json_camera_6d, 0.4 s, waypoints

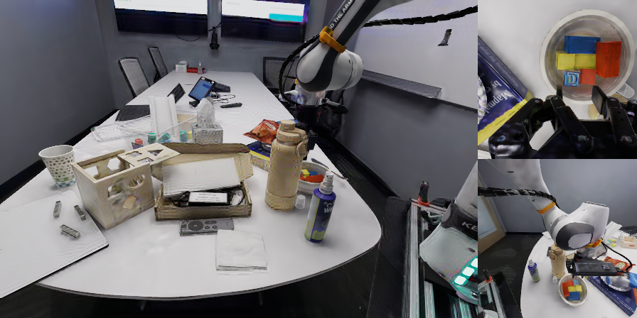R 206 -15 788, -3 92 40, 16 40 -90, 41. Camera 443, 5 -89 -45
{"arm": {"position": [0.206, -0.015, 0.788], "rotation": [0.986, -0.035, 0.165, 0.165, 0.398, -0.903], "gripper": 0.041}}

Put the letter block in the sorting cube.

{"arm": {"position": [0.200, 0.020, 0.813], "rotation": [0.991, -0.019, 0.135, 0.135, 0.268, -0.954], "gripper": 0.041}}
